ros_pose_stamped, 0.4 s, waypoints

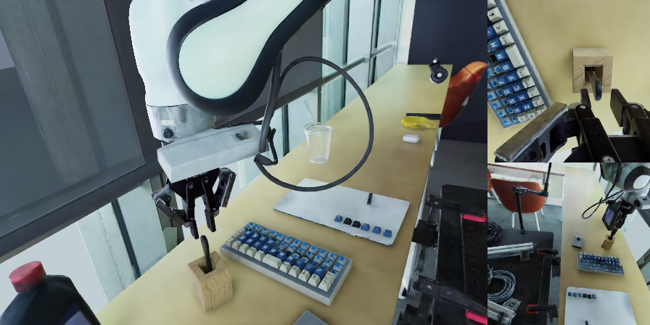R 664 279 155, 0 -1 -100, 39 92 -1, 28. Camera 352 557 450, 56 -72 -41, -81 -57 -9
pose: {position: {x: 0.6641, y: 0.2790, z: 0.1554}, orientation: {x: 0.199, y: 0.980, z: -0.003, w: 0.001}}
gripper: {position: 0.0279}

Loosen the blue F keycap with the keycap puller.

pose: {position: {x: 0.6644, y: 0.2801, z: 0.1245}, orientation: {x: 0.208, y: 0.978, z: -0.001, w: 0.003}}
